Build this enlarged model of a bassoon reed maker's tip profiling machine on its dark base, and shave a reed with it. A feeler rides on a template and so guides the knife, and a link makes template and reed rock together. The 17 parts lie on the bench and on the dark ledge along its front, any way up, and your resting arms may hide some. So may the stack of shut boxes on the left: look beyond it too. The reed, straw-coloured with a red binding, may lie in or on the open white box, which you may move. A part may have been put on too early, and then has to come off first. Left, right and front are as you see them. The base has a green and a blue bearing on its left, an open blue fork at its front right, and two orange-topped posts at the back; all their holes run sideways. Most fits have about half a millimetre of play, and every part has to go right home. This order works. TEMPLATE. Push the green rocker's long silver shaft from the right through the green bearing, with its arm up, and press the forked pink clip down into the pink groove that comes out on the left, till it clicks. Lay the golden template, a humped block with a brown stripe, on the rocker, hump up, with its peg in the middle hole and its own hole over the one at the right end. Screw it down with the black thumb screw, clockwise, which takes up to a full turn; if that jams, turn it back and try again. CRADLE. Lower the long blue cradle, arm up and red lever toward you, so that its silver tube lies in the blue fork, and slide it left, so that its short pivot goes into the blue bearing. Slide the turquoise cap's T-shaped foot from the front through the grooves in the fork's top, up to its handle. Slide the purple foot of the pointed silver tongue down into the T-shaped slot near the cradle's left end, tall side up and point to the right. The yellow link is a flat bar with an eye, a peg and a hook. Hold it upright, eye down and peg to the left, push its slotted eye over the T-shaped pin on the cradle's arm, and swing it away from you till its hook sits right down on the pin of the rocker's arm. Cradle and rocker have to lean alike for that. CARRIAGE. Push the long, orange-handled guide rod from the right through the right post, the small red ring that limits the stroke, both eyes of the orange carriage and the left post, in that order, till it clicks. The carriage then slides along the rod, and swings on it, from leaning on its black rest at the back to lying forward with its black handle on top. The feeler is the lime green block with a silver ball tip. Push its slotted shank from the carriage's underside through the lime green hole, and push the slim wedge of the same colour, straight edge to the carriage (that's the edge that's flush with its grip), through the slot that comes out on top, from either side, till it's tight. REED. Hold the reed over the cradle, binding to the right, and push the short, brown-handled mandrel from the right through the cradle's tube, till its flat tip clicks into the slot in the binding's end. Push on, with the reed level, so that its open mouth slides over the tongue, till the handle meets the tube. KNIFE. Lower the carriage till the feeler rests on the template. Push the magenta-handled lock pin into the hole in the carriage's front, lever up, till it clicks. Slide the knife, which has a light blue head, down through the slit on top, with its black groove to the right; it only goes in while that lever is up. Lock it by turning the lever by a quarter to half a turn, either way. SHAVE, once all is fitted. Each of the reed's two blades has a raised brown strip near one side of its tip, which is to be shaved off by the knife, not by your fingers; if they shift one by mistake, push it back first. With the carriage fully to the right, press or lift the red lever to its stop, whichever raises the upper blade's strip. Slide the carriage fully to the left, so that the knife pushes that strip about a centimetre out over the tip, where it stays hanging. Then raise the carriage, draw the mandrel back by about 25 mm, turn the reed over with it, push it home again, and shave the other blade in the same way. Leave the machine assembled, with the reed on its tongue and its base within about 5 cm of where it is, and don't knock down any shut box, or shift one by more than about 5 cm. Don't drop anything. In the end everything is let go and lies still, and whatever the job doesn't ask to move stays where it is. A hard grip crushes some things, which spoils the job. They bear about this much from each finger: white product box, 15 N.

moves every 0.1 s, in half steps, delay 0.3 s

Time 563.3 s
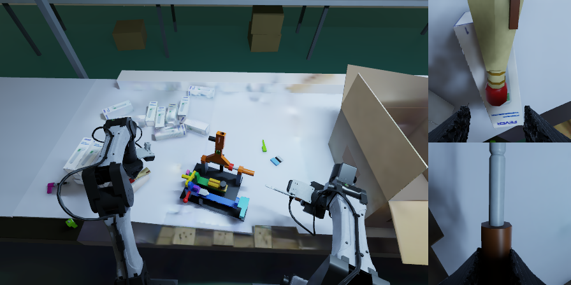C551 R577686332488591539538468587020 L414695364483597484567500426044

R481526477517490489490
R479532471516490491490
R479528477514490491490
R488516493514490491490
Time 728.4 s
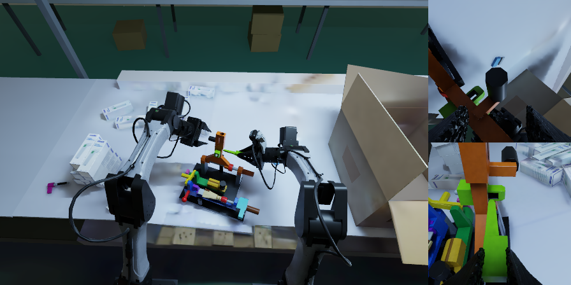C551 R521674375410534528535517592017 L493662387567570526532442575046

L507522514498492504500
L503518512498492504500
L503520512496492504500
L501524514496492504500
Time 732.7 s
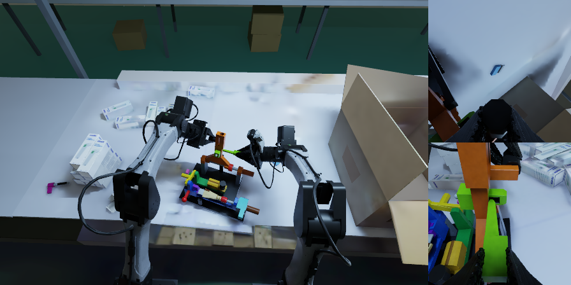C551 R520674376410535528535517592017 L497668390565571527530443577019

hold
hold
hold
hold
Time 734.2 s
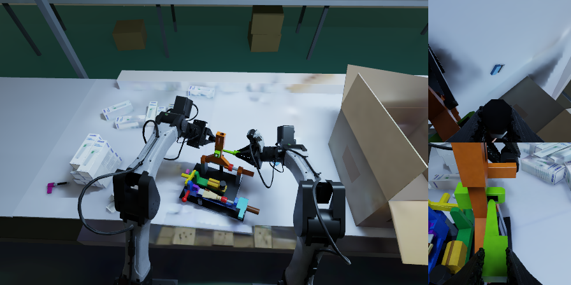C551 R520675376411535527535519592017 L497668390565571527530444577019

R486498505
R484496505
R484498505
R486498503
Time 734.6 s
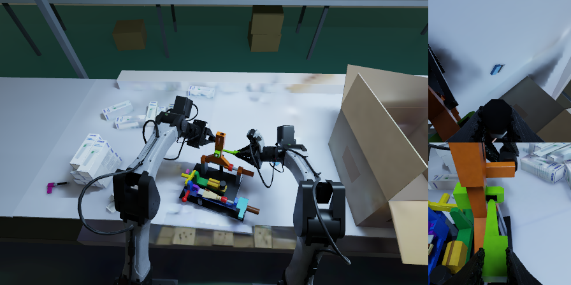C551 R520675376411536528536520591017 L497668390565571527530444577019

R488498503
R490498502
R492498502
R492500500
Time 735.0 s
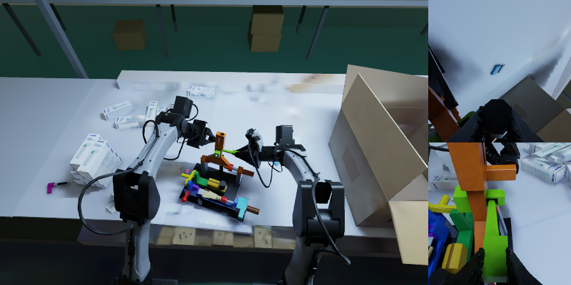C551 R518674376411536527536520591017 L497668390565571527530444577019

R492498500
R492500500
R496502498
R498502498
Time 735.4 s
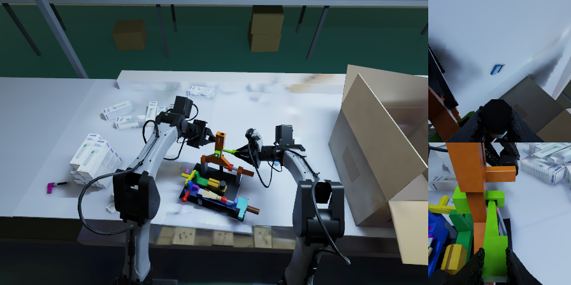C551 R518674377411536528536519591017 L497668390565571527530444577019

hold
hold
hold
hold
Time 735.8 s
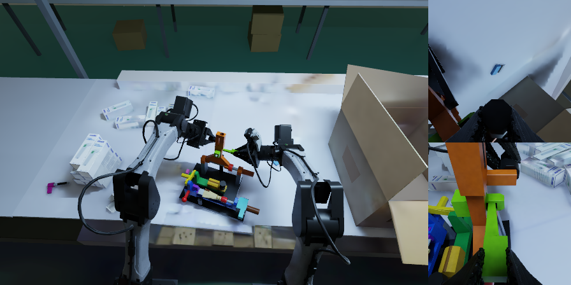C551 R517674377411535528536517592017 L497668390565571527530444577019

hold
hold
hold
hold
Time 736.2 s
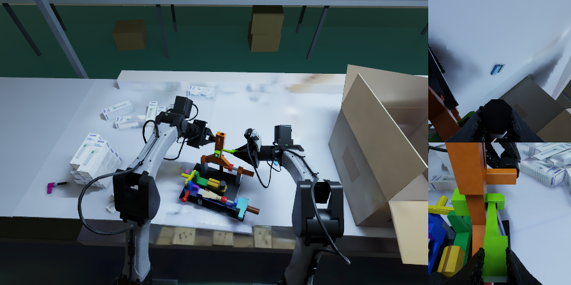C551 R517674377411535528536517592017 L497668390565571527530444577019

hold
R494500498
R490500500
R488498503
R484498503
R486500505
R484500507
R484500507
R482500507
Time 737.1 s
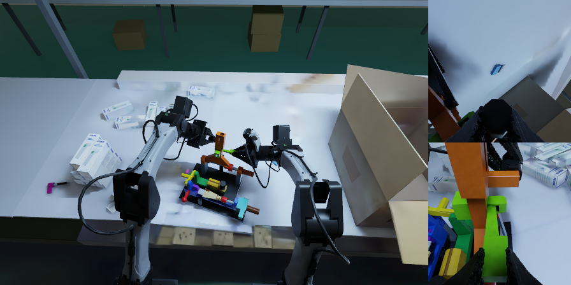C551 R516674377410535527535518592017 L497668390565571527530444577019

R482500507
R482500507
R482500507
R480500505502498500490
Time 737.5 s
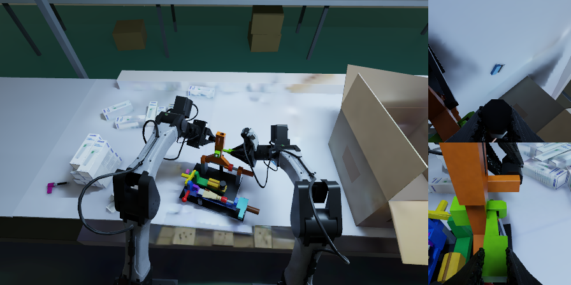C551 R514674378411535528536518592017 L497668390565571527530444577019

R480500505
R478498505504496502490
R476498503504496502490
R476498503504494504490
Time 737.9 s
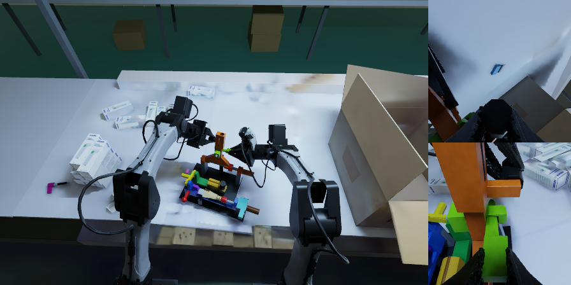C551 R513674378411536528536518591017 L497668390565571527530444577019

R476498503504494504490
R480498501502494504490
R480498501504494502490
R482496501504494502490
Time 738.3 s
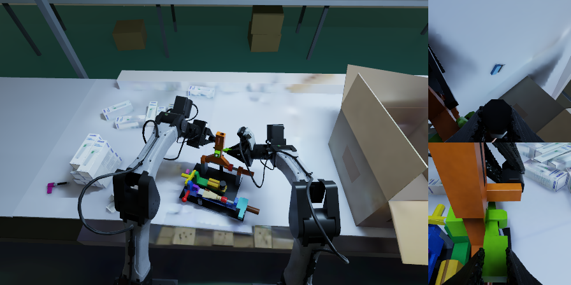C551 R511674379411536529537518591017 L497668390565571527530444577019

R482498501504494502490
R482498501504494502490
R482496501504494502490
R484496501502494502490
R486496501502494502490
R486496501
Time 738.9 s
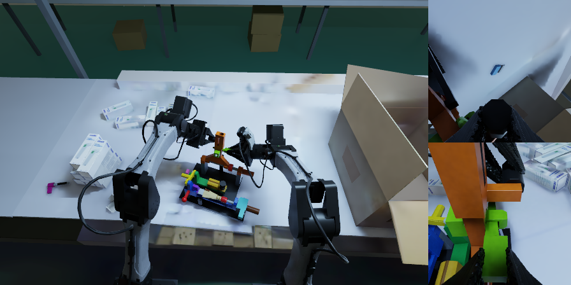C551 R511674379411536529537517591017 L497668390565571527530444577019

R486496501
R486496501
R486496501
R486496501
R488496501
R488496501
R486496501
R486496501
R494498500500498500490
R500500500500500500490
R500500500500500500515
R500500498500500500515
R500500498500500500513
R512502503
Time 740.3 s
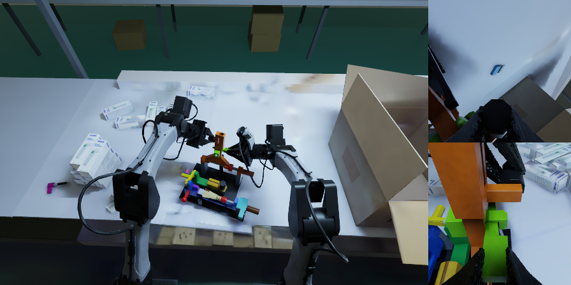C551 R511674379411535528536517592018 L497668390565571527530444577019

R518502503
R518502503
R524502501
R530504499
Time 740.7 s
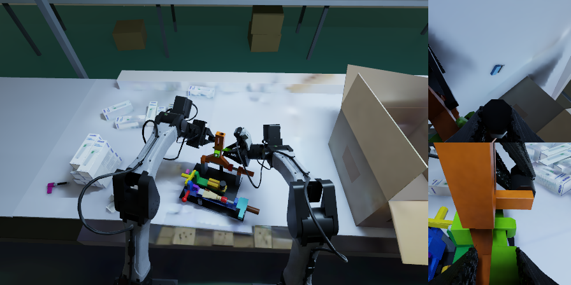C551 R508674378410535527534516593031 L497668390565571527530444577019

R532506492
R536508490
R535510486
R531508484
R527506485
R527502485
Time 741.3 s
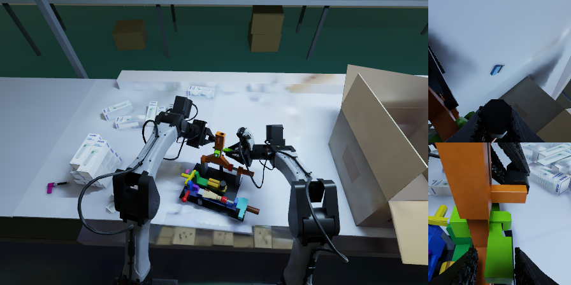C551 R511674378410534527535517592031 L497668390565571527530443577019

R529502485
R527500485
R523500487
R515498487
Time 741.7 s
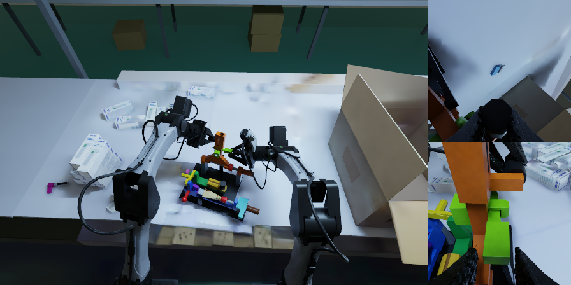C551 R514675377410534527534517592031 L497668390565571527530443577019

R513498487
R513498489
R511498489
R512496491
